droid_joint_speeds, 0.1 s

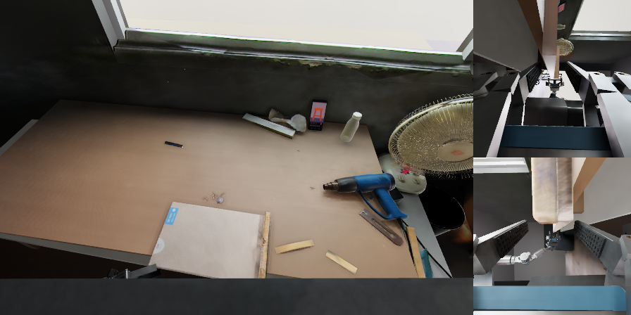R joints 73 -94 -73 -42 103 85 -64, 196 -57 229, 53 85 -1, -2 0 -100, 83. L joints -89 -79 59 -33 -86 105 53, 242 272 215, 33 -94 -1, 2 0 100, 46. Torso joints 132. Base. Camera 54 -1 1020, 64 0 -77, 0 -100 -1

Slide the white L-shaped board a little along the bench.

[-0.28, -0.07, -0.02, -0.36, 0.00, 0.00, 0.08, 0.09, 0.38, -0.19, -0.22, -0.83, -0.02, 0.17, -0.40, 0.49, 0.000, 0.000, 0.000, 0.00]
